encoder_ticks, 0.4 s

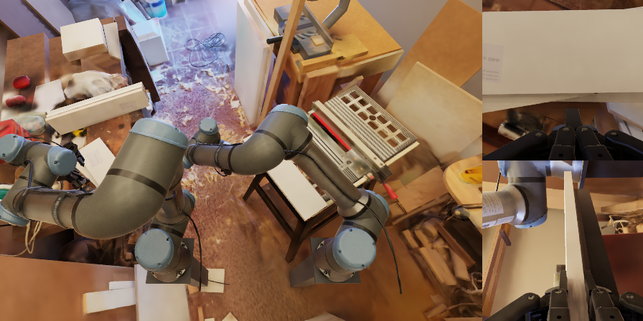R joints -34 -148 -71 -141 83 -91, 363 -69 48, -45 -89 0, -1 0 -100, 17. L joints -15 -82 -123 -70 81 123, 261 621 153, 12 -13 -99, -75 -66 0, 0. Camera -151 26 1063, 48 1 -88, 0 -100 -1
1661,363,1235,446,2993,1013,17,1880,1111,644,1256,2975,3447,0

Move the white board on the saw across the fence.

1659,370,1233,441,2991,1013,0,1880,1117,628,1275,2985,3433,0
